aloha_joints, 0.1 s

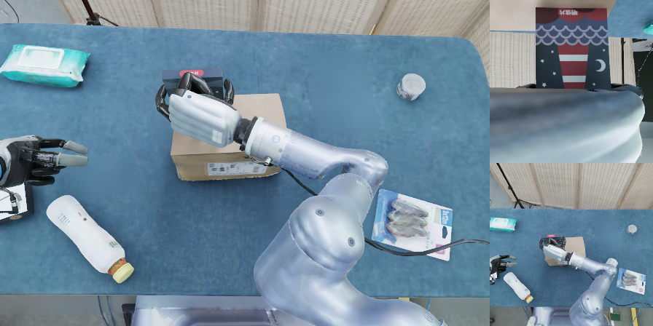R joints 117 -116 -77 -73 -12 104 -34, 492 75 263, 88 9 -47, -10 99 0, 95, tips -15 79 127, -23 162 129, -26 82 77, -42 82 68, -57 81 56. L joints -43 -45 -17 -102 123 -11 -145, 393 284 175, 30 -92 -26, 59 40 -71, 60, tips 8 88 122, 24 139 140, 34 77 102, 40 80 69, 56 80 59. Camera 148 7 758, 38 -3 -92, 2 -100 4
[-0.746, -0.787, -0.297, -1.774, 2.150, -0.188, -2.537, 0.56, 0.008, 0.088, 0.122, 0.024, 0.139, 0.140, 0.034, 0.077, 0.102, 0.040, 0.080, 0.069, 0.056, 0.080, 0.059, 2.035, -2.021, -1.341, -1.268, -0.214, 1.809, -0.600, 0.94, -0.015, 0.079, 0.127, -0.023, 0.162, 0.129, -0.026, 0.082, 0.077, -0.042, 0.082, 0.068, -0.057, 0.081, 0.056]

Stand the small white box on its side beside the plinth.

[-0.636, -0.777, -0.357, -1.764, 2.284, -0.191, -2.499, 0.70, 0.009, 0.086, 0.124, 0.024, 0.142, 0.140, 0.034, 0.077, 0.102, 0.040, 0.080, 0.069, 0.056, 0.080, 0.059, 1.981, -2.012, -1.385, -1.199, -0.258, 1.838, -0.578, 1.00, -0.015, 0.080, 0.127, -0.023, 0.161, 0.130, -0.026, 0.082, 0.077, -0.042, 0.082, 0.068, -0.057, 0.081, 0.056]
